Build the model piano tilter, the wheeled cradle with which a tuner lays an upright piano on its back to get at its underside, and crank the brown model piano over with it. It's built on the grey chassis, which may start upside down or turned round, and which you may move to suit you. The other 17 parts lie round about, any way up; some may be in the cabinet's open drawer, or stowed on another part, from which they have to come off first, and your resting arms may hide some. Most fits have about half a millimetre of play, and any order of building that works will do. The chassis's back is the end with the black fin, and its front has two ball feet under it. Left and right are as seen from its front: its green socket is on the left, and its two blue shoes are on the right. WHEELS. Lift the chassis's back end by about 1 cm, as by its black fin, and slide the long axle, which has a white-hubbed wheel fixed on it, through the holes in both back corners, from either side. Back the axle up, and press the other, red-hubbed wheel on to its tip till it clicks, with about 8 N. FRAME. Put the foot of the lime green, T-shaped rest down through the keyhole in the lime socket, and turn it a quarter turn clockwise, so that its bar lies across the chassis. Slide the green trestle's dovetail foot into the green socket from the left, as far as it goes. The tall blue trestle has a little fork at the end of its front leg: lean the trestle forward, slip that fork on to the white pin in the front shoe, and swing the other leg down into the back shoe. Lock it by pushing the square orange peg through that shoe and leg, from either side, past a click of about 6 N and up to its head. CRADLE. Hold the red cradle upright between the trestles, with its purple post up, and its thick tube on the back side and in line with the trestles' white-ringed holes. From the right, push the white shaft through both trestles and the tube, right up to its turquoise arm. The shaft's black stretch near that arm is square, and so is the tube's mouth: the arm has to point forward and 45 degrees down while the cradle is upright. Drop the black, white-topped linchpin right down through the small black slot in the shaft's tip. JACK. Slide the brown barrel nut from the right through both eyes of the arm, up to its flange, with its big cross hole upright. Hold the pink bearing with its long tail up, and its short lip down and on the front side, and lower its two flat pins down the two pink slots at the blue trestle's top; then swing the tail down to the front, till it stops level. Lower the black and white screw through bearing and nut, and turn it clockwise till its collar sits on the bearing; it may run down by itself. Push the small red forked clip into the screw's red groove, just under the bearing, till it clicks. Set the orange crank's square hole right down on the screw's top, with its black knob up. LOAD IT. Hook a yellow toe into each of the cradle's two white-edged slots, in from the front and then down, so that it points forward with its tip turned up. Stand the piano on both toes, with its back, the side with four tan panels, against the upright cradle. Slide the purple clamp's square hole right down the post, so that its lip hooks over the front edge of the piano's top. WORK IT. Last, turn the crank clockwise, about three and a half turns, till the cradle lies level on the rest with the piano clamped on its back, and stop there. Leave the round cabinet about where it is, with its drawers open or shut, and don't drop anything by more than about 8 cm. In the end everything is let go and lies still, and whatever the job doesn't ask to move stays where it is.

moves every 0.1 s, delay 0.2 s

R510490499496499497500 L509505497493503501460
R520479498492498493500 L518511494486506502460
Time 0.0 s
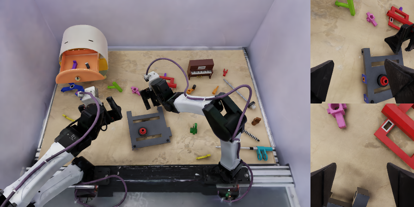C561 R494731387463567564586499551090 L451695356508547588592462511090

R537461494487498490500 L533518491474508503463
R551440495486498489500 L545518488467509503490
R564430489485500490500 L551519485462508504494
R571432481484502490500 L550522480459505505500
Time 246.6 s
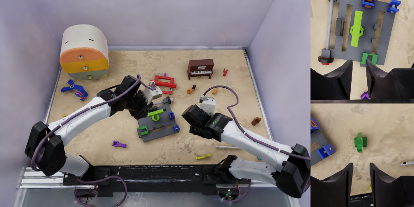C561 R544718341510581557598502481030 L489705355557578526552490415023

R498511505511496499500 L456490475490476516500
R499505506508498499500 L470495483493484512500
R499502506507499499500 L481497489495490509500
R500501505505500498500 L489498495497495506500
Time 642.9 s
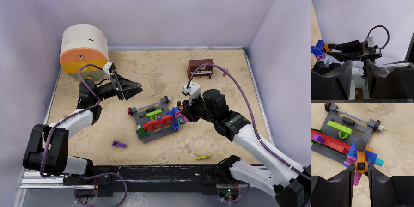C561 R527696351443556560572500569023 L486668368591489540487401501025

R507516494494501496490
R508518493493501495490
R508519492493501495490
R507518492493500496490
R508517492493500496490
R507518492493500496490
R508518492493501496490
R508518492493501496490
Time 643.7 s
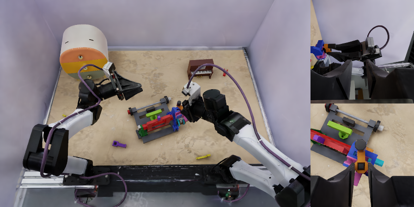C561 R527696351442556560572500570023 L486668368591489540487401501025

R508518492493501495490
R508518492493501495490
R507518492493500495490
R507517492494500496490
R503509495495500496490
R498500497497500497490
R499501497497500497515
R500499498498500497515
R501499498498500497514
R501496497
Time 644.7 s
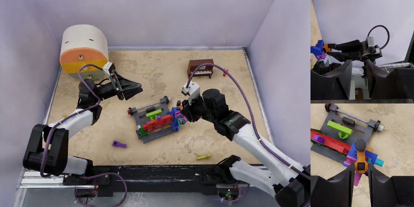C561 R527697351443558559572500569029 L486668368591489540487401501025

R502495496
R502495496
R502495497
R501495498
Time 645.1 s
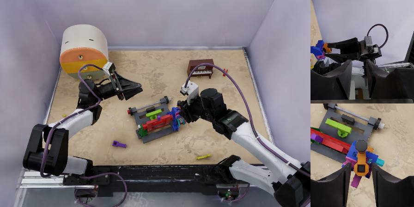C561 R527698351444560558572500569037 L486668368591489540487401501025

R500495499
R499495500
R499495501
R499494502
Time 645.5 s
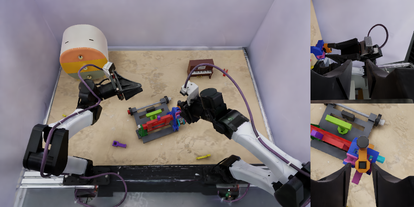C561 R528698350446562557572500569037 L486668368591489540487401501025

R499494502
R499495502
R499495502
R499496502
R499496502
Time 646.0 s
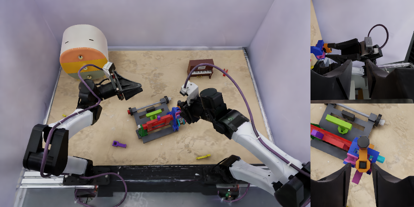C561 R528697350445562557572500569037 L486668368591489540487401501025

R499497502
R499497502
R499498502
R499498501
hold
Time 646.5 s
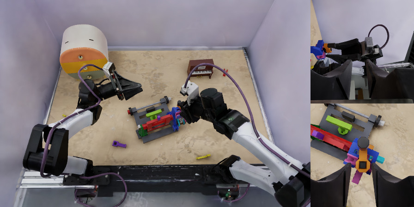C561 R527697350445561557572499569037 L486668368591489540487401501025

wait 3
R500495500
R500488500
R498489502494502495500
R497496503487503490500
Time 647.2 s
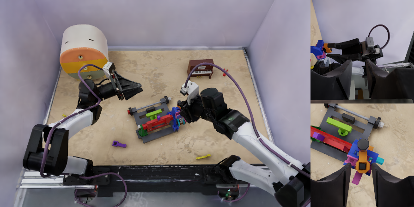C561 R527695351444559558572499569037 L486668368591489540487401501025

R497508503481504485500
R499519500477505482500
R503524496475506480500
R504520494475507480500
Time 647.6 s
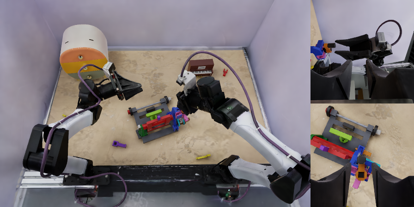C561 R524688355448564556572499569037 L486668368591489540487401501025

R504519494476507481500
R506521492476506481500
R509522489480505483500
R509520488481505484500
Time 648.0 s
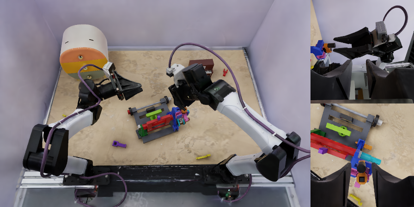C561 R521688358460579545575500566037 L486668368591489540487401501025

R509518488481505484500
R507515490483505486500
R507516490484504487500
R509517486487503489500
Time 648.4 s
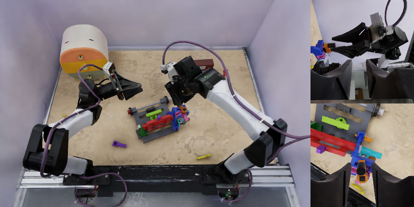C561 R520689359470588536577501564037 L486668368591489540487401501025

R510514486490503491500
R509512487492502492500
R508511489494502493500
R506510490494502494500
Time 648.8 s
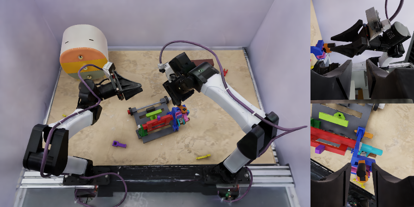C561 R521690359475592530578501562037 L486668368591489540487401501025

R505510492495502495500
R504508494496501496500
R503505497498501498500
R502502499
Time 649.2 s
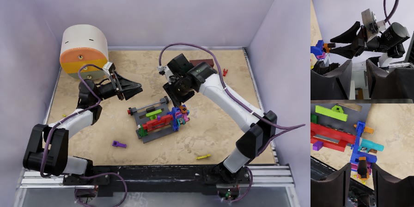C561 R522692357479594526579500561037 L486668368591489540487401501025

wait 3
R501499501
R502497502
R502497502500500501464
R501497501500500501464
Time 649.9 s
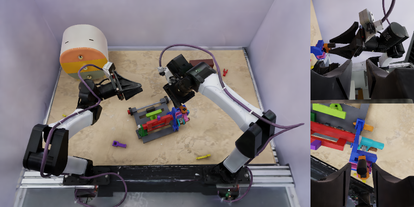C561 R522693356481595525579500561037 L486668368591489540487401501025

R501497502500499501476
R500497501500499501485
R501497502501499501485
R500497501501499501485
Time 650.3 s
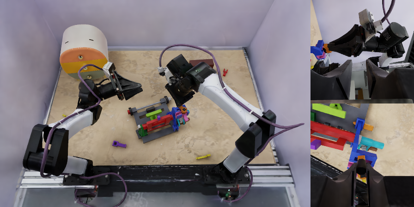C561 R523693356481595525579500561016 L486668368591489540487401501025

R500497501
R500497501
R500497501
R500497501
R500497501
R500497501
R500497501
R500497501
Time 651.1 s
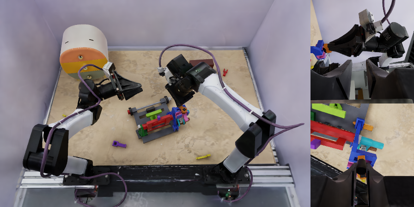C561 R523693356481595525579499562016 L486668368591489540487401501025

R500497501
R500498501
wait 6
R504499503
R508500506
R513501507
R515502506
R516503502
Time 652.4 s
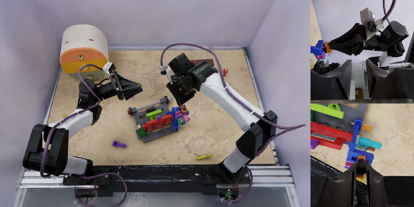C561 R524692357481595526579500561016 L486668368591489540487401501025

R517505499
R518507495
R517509493
R514510490
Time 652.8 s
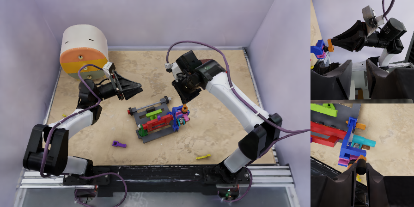C561 R530690358480594527580500560016 L486668368591489540487401501025

R513511488
R509511484
R507511482497499499490
R504511481497499499490
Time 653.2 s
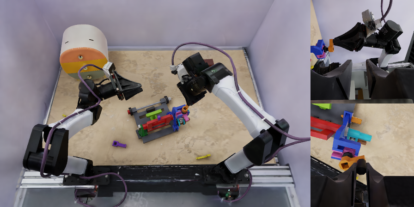C561 R534691356480594528580499561016 L486668368591489540487401501025

R502512480497499499490
R498512479497499499490
R495512479497500499490
R494511484497500498490
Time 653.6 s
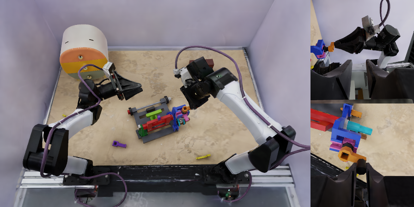C561 R537691352479594528579499561016 L486668368591489540487401501025

R493511486497501498490
R493511488497501498490
R493512487496501498490
R494512489496501498490
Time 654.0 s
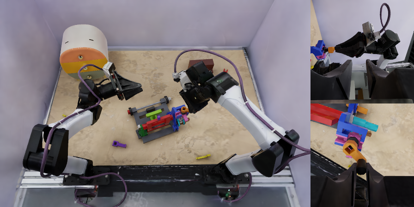C561 R535691348478593528579500562016 L486668368591489540487401501025

R494512490496502497490
R492512490496501497490
R490512489496501498490
R490512489496501498490
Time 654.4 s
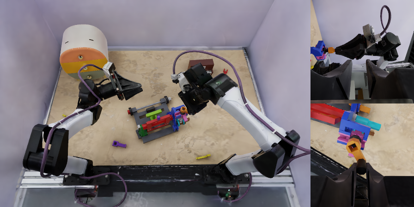C561 R534691346479593529579499561016 L486668368591489540487401501025

R492512492496501498490
R494512494497501498490
R495512496497501498490
R496512497497501498490
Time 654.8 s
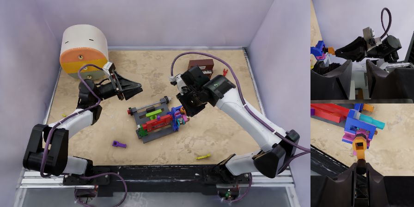C561 R532691344478594528579500562016 L486668368591489540487401501025

R496512497497501498490
R496512497497501498490
R497512497497500498490
R498512499498500498490
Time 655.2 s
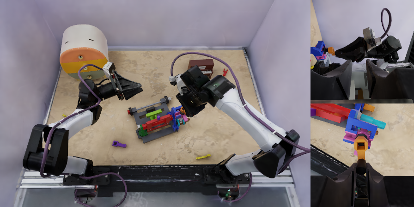C561 R532691344478594528579500561016 L486668368591489540487401501025

R500509500
R500503501
hold
R501498500
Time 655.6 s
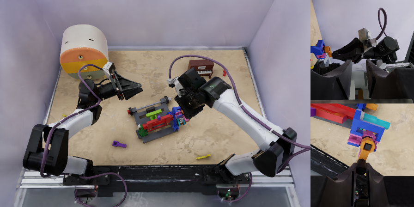C561 R531694343479594526579501561016 L486668368591489540487401501025

R501498500
R501498500
R501498500
R501498500
R501498500
R501498500
R501498500
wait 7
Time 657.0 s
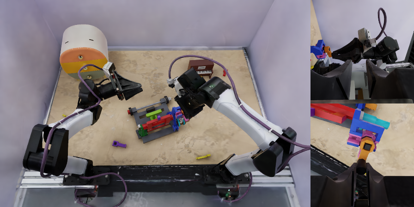C561 R531694343480595526579500561016 L486668368591489540487401501025

hold
R500501500
R500502500
R500502500500500500516
R500502500500500500516
R500502500500500500515
R500502500
R500502500
